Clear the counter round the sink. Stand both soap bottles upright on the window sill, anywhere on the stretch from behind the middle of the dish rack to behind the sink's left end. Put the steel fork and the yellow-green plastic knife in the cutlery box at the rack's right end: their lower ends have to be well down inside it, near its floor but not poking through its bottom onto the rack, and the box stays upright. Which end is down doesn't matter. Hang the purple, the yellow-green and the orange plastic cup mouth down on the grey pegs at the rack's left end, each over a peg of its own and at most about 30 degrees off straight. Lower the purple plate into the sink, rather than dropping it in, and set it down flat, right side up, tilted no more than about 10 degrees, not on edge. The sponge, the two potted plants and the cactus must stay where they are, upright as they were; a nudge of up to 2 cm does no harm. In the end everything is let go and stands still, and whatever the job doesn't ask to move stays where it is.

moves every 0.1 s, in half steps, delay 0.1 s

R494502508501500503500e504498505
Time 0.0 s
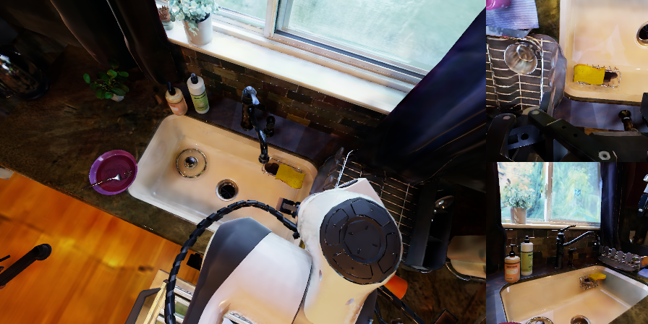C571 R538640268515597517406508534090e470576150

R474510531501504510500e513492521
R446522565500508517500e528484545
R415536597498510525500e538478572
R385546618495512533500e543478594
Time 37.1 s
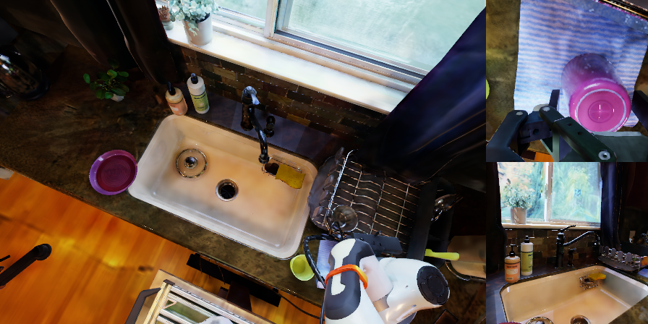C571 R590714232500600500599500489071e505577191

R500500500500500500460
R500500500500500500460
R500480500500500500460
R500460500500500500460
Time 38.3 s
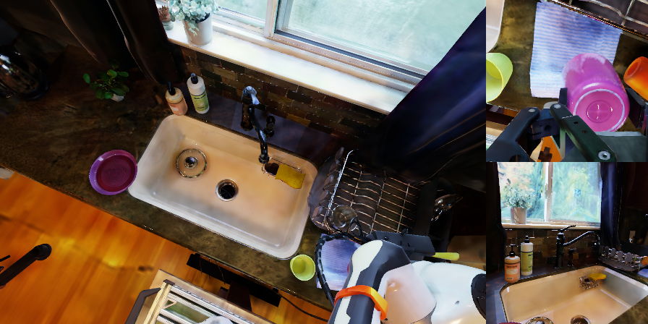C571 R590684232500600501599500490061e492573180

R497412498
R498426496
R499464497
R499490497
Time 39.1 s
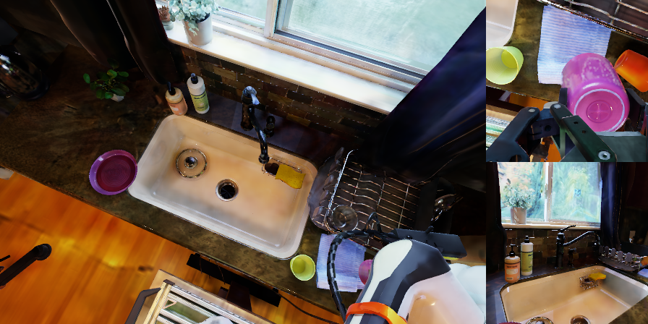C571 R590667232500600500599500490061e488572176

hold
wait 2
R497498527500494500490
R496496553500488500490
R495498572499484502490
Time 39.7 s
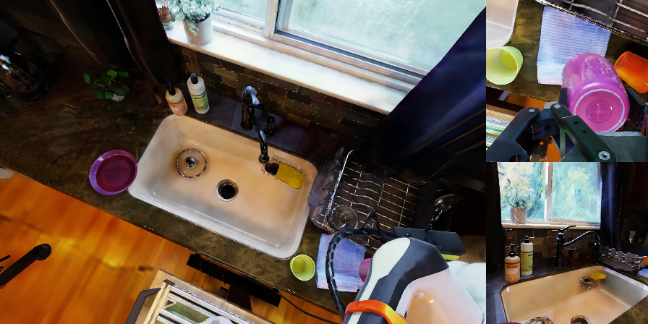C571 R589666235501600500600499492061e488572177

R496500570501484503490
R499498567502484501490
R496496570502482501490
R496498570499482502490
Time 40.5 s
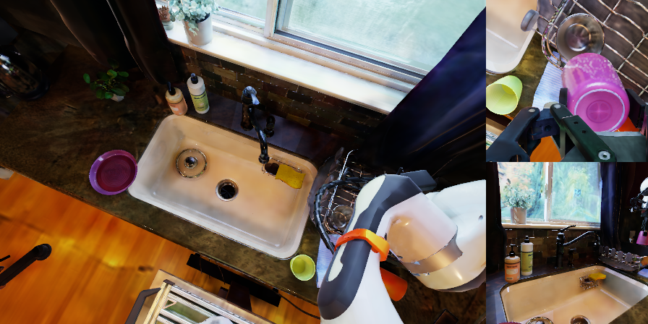C571 R587665264501600500599499517061e497575189

R496498570499482502490
R496498570500482500490
R496498570500484500490
R496498567499484502490
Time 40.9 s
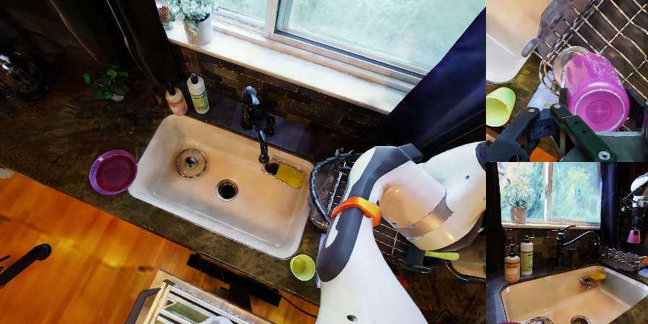C571 R586665278501600500596500529061e501578197

R499498567499484502490
R499498569500484500490
R497496568500482500490
R496498567499482502490
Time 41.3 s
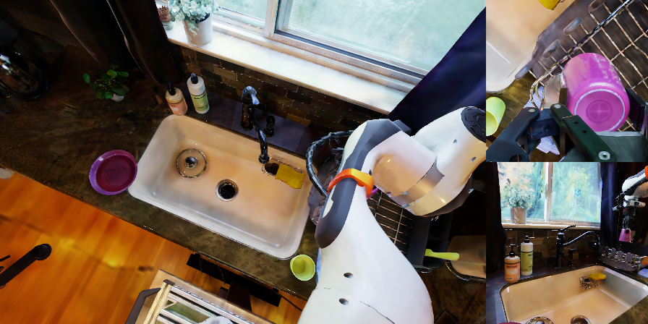C571 R585664292501600500591500541061e506582204

R499498567501484503490
R499498569502484501490
R496496570500482500490
R495496569499482502490
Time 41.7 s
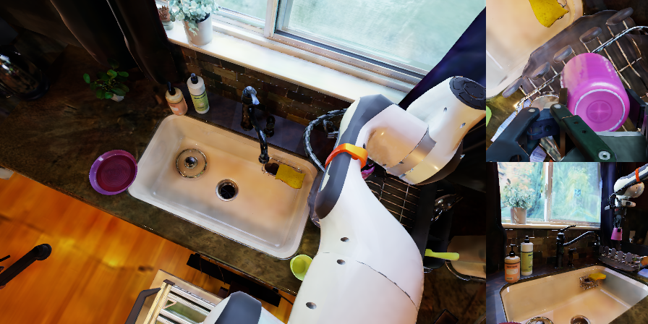C571 R584664307500600500585500552061e510588213

R497498568499484502490
R502500569499484502490
R499498569500484500490
R497508568500484500490
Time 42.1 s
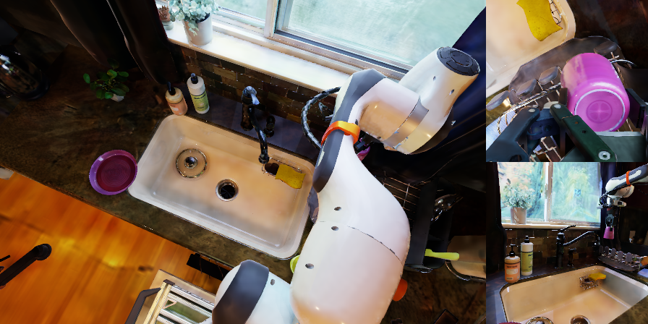C571 R583664321500600500578500562061e515598223

R499520562500484500490
R501536544499488502490
R503540531499492502490
R503544514
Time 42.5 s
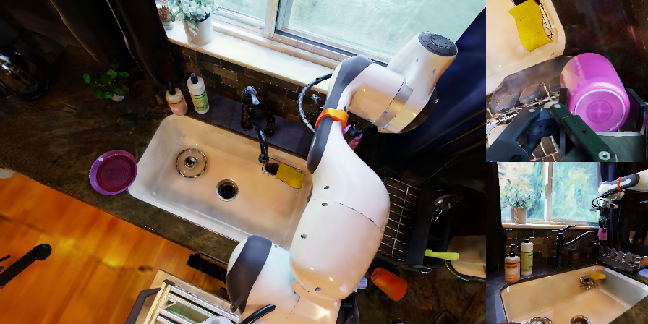C571 R582669332500600499572500569061e518610232

R502546508
R502552504
R502552501
R503550499
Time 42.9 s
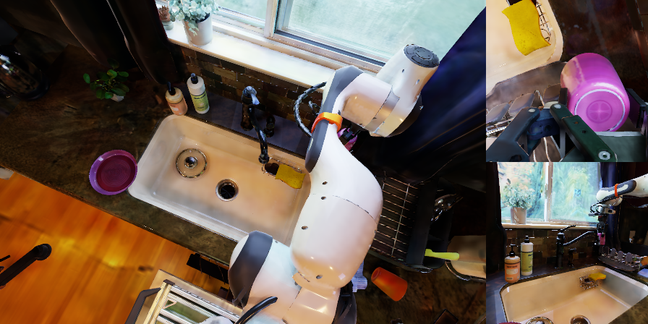C571 R583679334500600499571501570061e519612234

R503550499
R503548499
R503544499
R503526499
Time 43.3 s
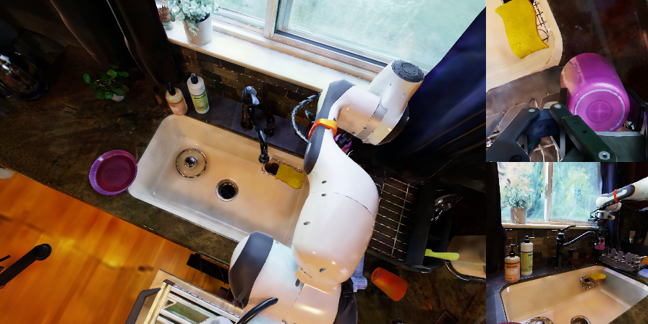C571 R583689333500600499571501570061e519612233

R503522499
R504520498
R504526498
R504516501
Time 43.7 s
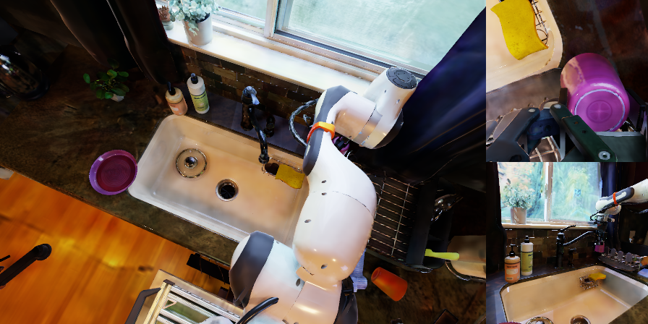C571 R583693333500600499571501570061e519612233

R503512502
R502512501
R503518499
R503518499
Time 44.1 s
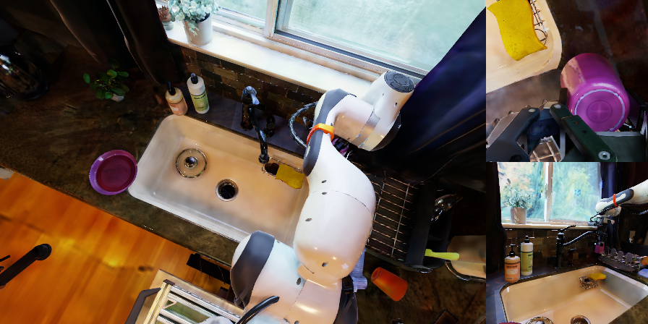C571 R583696333500600499571501570061e520613234

R504516501
R504512501
R503506499
hold
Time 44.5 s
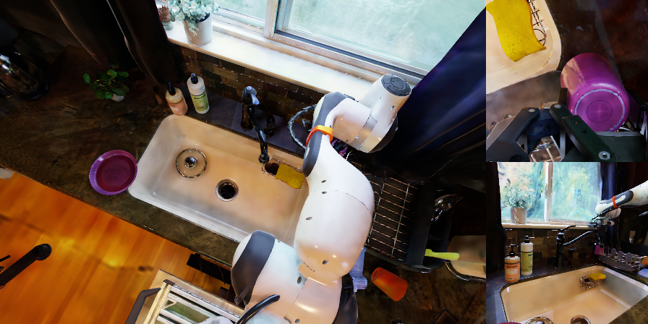C571 R584698333500600499571501570061e520613234

hold
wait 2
R502502501502498501522
R500502500502498501522
R500504500502500501522
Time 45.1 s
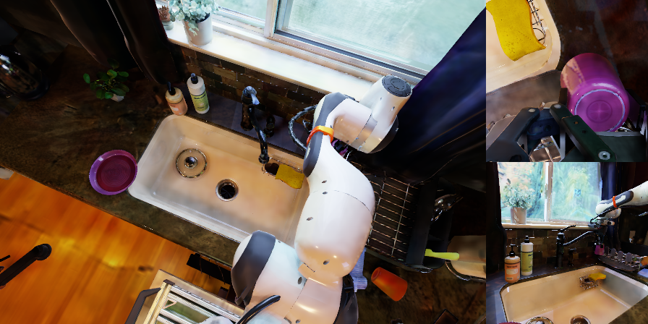C571 R584698333500600499571501571065e520613234

R499504502500500500514
R499474502
R499444502
R499420497
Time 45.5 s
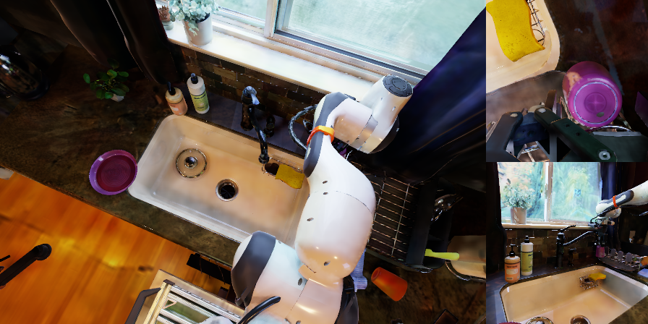C571 R584696333500600500571500571083e520613233

R499422497
R500418500500500500508
R499406502500500500508
R497404501499500502506
